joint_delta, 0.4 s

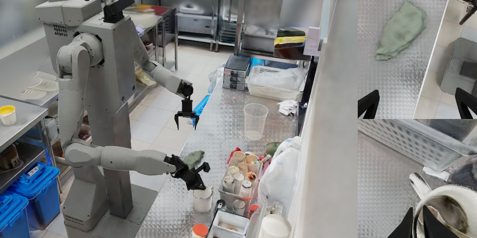R joints -9 -31 17 88 -12 -44 26, 638 -250 82, 56 34 -76, 52 -85 0, 11. L joints 4 35 -29 -116 -27 54 69, 428 97 138, 14 -40 -91, -95 -32 -1, 90. Torso joints -135. Camera 974 -1422 1302, -30 77 -56, 93 36 0

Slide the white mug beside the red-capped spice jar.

R505473483514489493523489 L500500500500500500500501
